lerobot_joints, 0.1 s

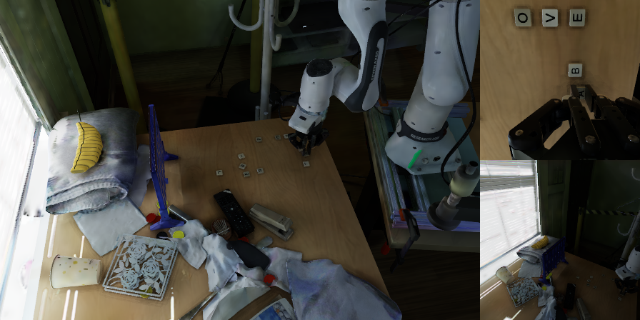R joints -20 15 6 -163 -50 177 -67, 315 -20 23, -2 -3 -100, -97 -23 2, 17. Camera 483 876 1020, 4 -65 -76, -100 -6 0
{"j1.pos": -20.3, "j2.pos": 14.6, "j3.pos": 5.5, "j4.pos": -163.0, "j5.pos": -50.4, "j6.pos": 176.7, "j7.pos": -67.0, "grip.pos": 19}

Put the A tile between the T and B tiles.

{"j1.pos": -17.1, "j2.pos": 17.1, "j3.pos": 1.5, "j4.pos": -161.8, "j5.pos": -53.8, "j6.pos": 180.3, "j7.pos": -63.7, "grip.pos": 0}
